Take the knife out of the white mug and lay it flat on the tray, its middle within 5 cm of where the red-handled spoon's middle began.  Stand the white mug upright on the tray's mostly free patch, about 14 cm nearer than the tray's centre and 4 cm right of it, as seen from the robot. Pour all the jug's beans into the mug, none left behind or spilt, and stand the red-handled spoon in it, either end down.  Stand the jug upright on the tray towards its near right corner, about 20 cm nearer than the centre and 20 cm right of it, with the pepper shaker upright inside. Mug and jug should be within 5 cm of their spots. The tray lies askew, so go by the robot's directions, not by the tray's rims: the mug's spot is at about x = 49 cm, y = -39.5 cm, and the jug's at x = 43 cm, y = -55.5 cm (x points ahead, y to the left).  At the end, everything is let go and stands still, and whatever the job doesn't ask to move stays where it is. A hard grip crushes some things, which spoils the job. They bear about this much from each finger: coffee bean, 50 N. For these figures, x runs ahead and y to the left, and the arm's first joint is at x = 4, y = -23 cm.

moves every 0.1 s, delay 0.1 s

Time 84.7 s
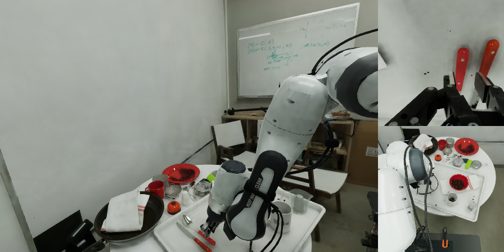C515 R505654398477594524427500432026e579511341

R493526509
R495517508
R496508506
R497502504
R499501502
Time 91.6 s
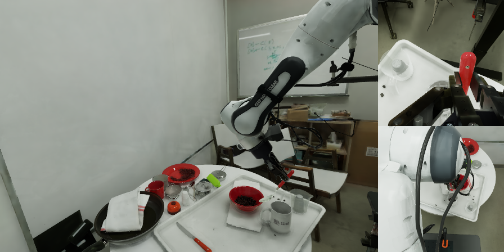C515 R585601403562575477466499406015e603474350

R548511510495493483490
R536526510497495486490
R524536510499496489490
R514527511501498493490
R507528513502498495490
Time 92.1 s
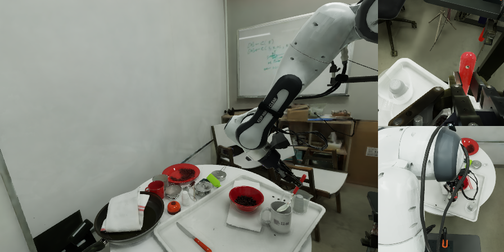C515 R595611403572565475470496405015e600480353

R503530514503498496490
R501529513503498497490
R501530512503499497490
R501526511503499498490
R500523510503500498490
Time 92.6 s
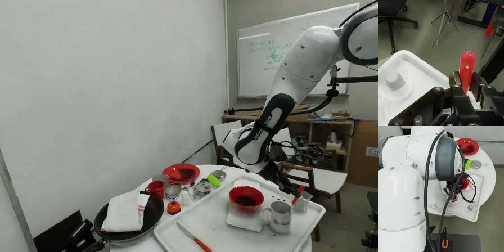C515 R594622404573564476472496404015e596489356

R501513509503501498490
R501506509503501498490
R502500508504501498490
R503498507504501499490
R503497506503501499490
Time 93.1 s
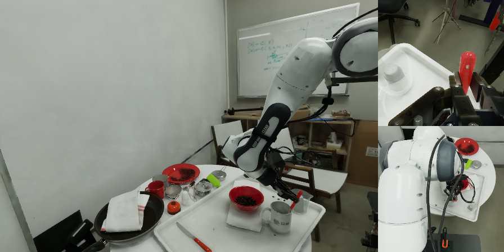C515 R594626405573564477473496404015e594493358

R504496506503501498490
R504497505503501498529
R504497504503501498529
R503497502502500498529
R502497501501500499521
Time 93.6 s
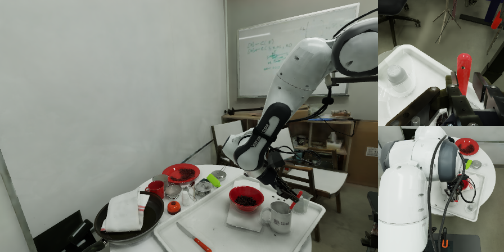C515 R594626407573564477471499404032e595493358

R494489501500500499520
R487481503500500500512
R478465505500500501518
R471452507500500502513
R473441506502500507523
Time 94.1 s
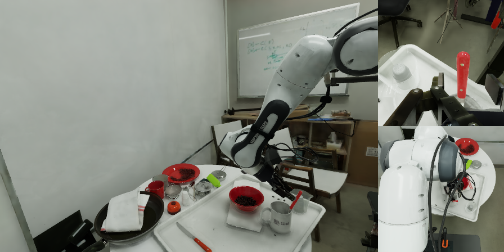C515 R590620409573565478471500404063e596490357

R477436504503499512514
R487443499502499513518
R495451494501499513512
R502471490499499510500
R505488489498499507500
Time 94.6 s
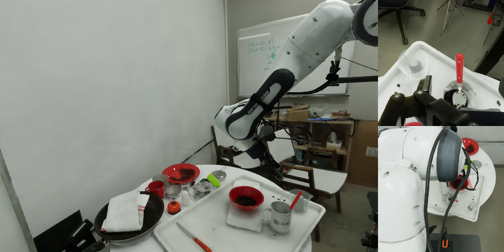C515 R582600413565574482471502404083e601479354

R505499490497498505500
R504505491497498503500
R502506492497498503500
R501504493497498503500
R500502495498499503500
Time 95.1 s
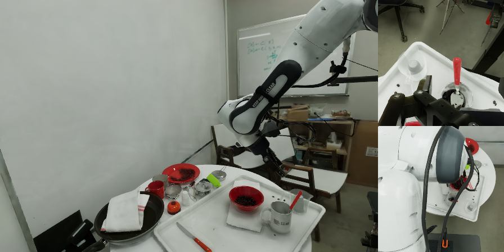C515 R583600411564575482472501404083e604475352

R499500496
R499498496
R499498497
hold
hold
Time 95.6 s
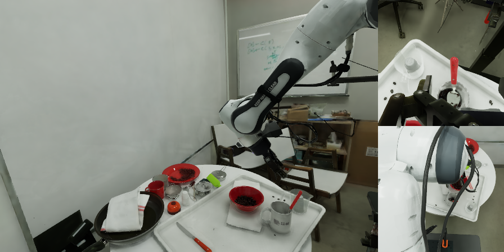C515 R583599410562576481472499404083e604474352

hold
R500501502
R500501502
R500501502
hold
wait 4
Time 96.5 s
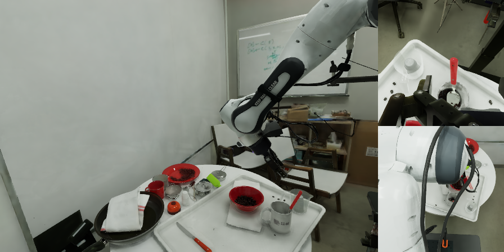C515 R583599410562576481472499404083e604474351

hold
hold
hold
hold
hold
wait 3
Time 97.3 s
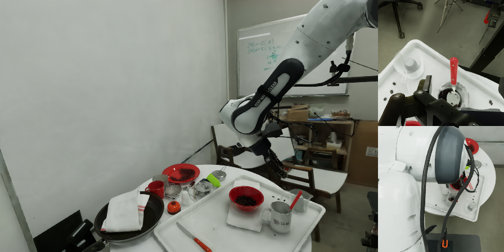C515 R583600410562576481472499404083e604474351

hold
hold
hold
hold
hold
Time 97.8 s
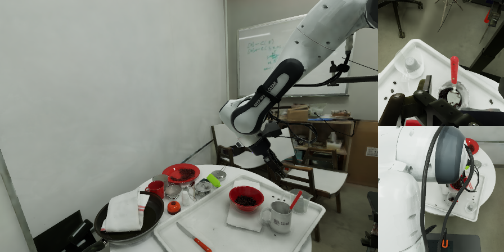C515 R583600410562576481472499404083e604474352

hold
hold
hold
hold
hold
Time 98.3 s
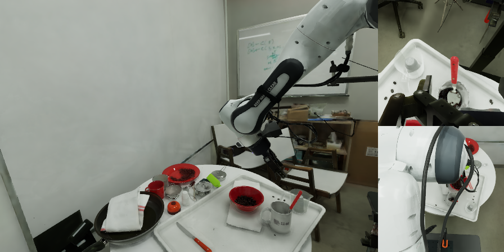C515 R583600410562576481472499404083e604474352

hold
hold
hold
hold
hold
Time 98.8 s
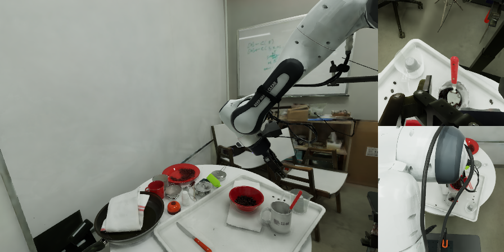C515 R583600410562576481472499404083e604474352

done
